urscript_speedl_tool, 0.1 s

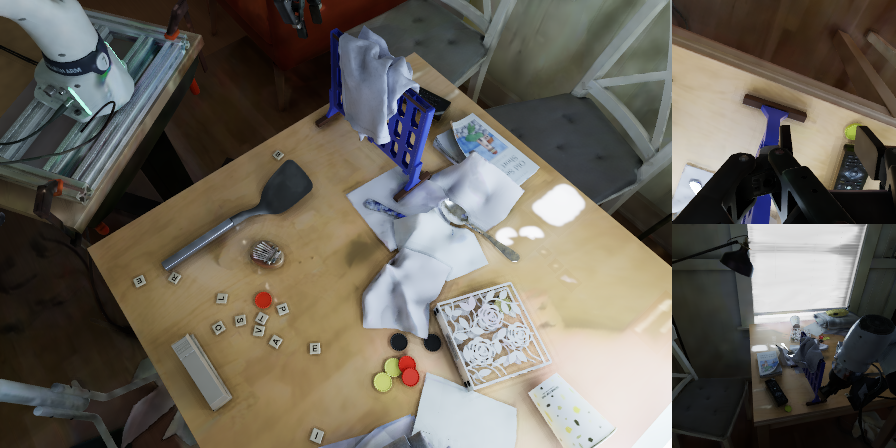R -58 638 781, 18 97 -17, 52 5 85, 52. Camera 820, 0 89 45, 100 0 0

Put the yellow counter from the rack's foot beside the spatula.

speedl(in_tool([-0.052, 0.102, 0.169, 0.03, -0.41, 0.29]), a=5)
rq_move(119)
